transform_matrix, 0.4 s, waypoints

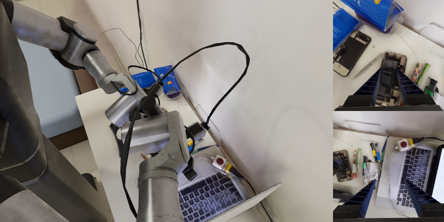R 366 -193 106, 37 6 -93, 17 -99 0, 83. L 387 56 19, 46 31 -83, 56 -83 0, 46. Camera 200 -414 761, 26 52 -81, 90 -44 0
right matrix: 0.913 0.172 0.369 0.366 0.161 -0.985 0.062 -0.193 0.374 0.002 -0.927 0.106; gripper: 0.083
left matrix: 0.689 0.563 0.456 0.387 0.471 -0.827 0.308 0.056 0.550 0.003 -0.835 0.019; gripper: 0.046

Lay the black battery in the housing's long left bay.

right matrix: 0.913 0.172 0.369 0.366 0.160 -0.985 0.061 -0.193 0.374 0.003 -0.927 0.106; gripper: 0.084
left matrix: 0.689 0.559 0.461 0.386 0.467 -0.829 0.307 0.055 0.554 0.004 -0.833 0.020; gripper: 0.059
